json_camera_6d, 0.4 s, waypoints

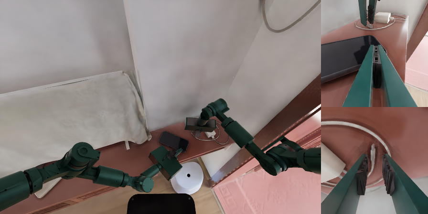R 213 144 923, 5 40 92, -99 -8 9, 21. L 107 243 845, 69 -26 67, 66 60 -45, 0. Base. Camera 847, -1 -61 -79
{"right": {"position": [0.213, 0.144, 0.923], "rotation": [-0.111, 0.913, -0.393, -0.993, -0.083, 0.088], "gripper": 0.021}, "left": {"position": [0.107, 0.243, 0.845], "rotation": [0.286, -0.756, -0.589, 0.661, 0.600, -0.451], "gripper": 0.000}, "base": [0.000, 0.000, 0.000]}

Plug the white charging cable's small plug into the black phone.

{"right": {"position": [0.213, 0.144, 0.923], "rotation": [-0.110, 0.913, -0.394, -0.993, -0.082, 0.088], "gripper": 0.020}, "left": {"position": [0.116, 0.231, 0.849], "rotation": [0.278, -0.766, -0.580, 0.684, 0.581, -0.440], "gripper": 0.000}, "base": [0.000, 0.000, 0.000]}
